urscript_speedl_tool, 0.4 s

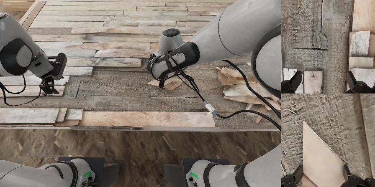R 143 689 440, 5 100 -3, 25 1 97, 81. L -412 564 334, -2 100 -3, 3 -3 -100, 90. Camera 706, 0 89 46, 100 0 0

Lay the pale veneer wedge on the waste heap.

speedl(in_tool([-0.001, 0.002, -0.002, 0.00, 0.00, 0.00]), a=5) # right
rq_move(62) # right
speedl(in_tool([0.000, 0.000, 0.000, 0.00, 0.00, 0.00]), a=5) # left
rq_move(0) # left
